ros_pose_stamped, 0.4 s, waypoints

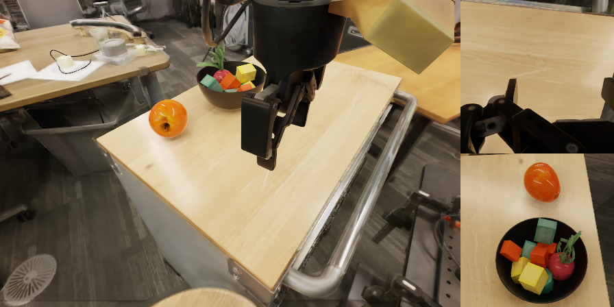R 444 184 117, -4 -6 -100, -8 100 -5, 88. Camera 359 392 313, 46 -54 -70, -78 -63 -2
pose: {position: {x: 0.4442, y: 0.1845, z: 0.1171}, orientation: {x: 0.039, y: -0.999, z: 0.027, w: 0.019}}
gripper: {position: 0.0882}

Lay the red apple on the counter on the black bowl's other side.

pose: {position: {x: 0.5784, y: 0.1823, z: 0.1223}, orientation: {x: -0.226, y: -0.974, z: 0.020, w: 0.009}}
